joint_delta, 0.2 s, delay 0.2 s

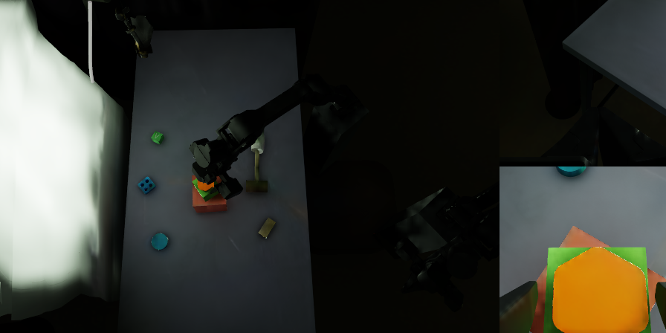R joints -5 125 124 -55 -1 0, 549 -299 178, 56 -4 -83, -9 -100 -1, 64. L joints 1 71 73 -44 0 0, 356 254 269, 76 1 -65, 1 -100 -1, 0. Camera 656 16 1297, -20 -23 -95, -76 65 0

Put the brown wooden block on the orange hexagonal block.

R530409413525506505499
